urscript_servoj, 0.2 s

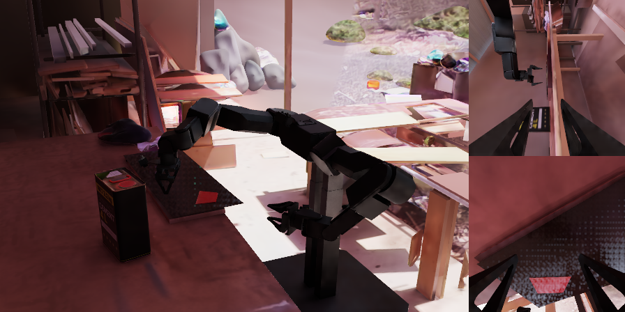R joints -103 -3 103 -53 -120 -80 77, 672 -1 68, 1 -2 -100, -44 -90 1, 99. L joints -34 -96 -23 122 -34 50 7, 378 247 19, 56 -83 1, 0 -1 -100, 45. Torso joints 180. Base. Camera 1087 1680 808, -35 -87 -34, -93 37 0
servoj([-1.7925, -0.0465, 1.7973, -0.9241, -2.0990, -1.3896, 1.3358]) # right
rq_move(3) # right
servoj([-0.5959, -1.6728, -0.4026, 2.1304, -0.6016, 0.8641, 0.1278]) # left
rq_move(139) # left
set_torso([0.180])
set_base([0.000, 0.000, 0.0000])

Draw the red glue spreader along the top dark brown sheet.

rq_move(1) # right
rq_move(137) # left
set_base([-0.009, 0.004, -0.0005])
